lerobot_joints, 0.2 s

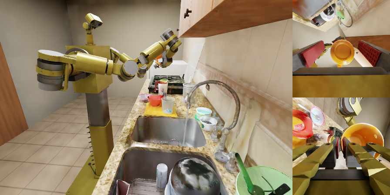R joints -16 113 -122 45 82 -77 32, 483 166 621, -21 89 -41, -18 38 91, 8. L joints -148 -105 43 -98 -64 133 -102, 495 239 620, 16 -99 -5, 83 11 54, 81. Camera 475 -983 763, -9 93 -34, 100 10 0
{"right_j1.pos": -16.0, "right_j2.pos": 113.3, "right_j3.pos": -122.0, "right_j4.pos": 45.0, "right_j5.pos": 81.5, "right_j6.pos": -76.6, "right_j7.pos": 32.1, "right_grip.pos": 9, "left_j1.pos": -147.9, "left_j2.pos": -104.7, "left_j3.pos": 43.3, "left_j4.pos": -97.8, "left_j5.pos": -64.0, "left_j6.pos": 133.0, "left_j7.pos": -102.0, "left_grip.pos": 97}

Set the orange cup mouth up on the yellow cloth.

{"right_j1.pos": -16.0, "right_j2.pos": 113.3, "right_j3.pos": -122.0, "right_j4.pos": 45.0, "right_j5.pos": 81.5, "right_j6.pos": -76.6, "right_j7.pos": 32.1, "right_grip.pos": 0, "left_j1.pos": -146.8, "left_j2.pos": -96.9, "left_j3.pos": 41.5, "left_j4.pos": -89.8, "left_j5.pos": -66.9, "left_j6.pos": 133.0, "left_j7.pos": -97.3, "left_grip.pos": 100}
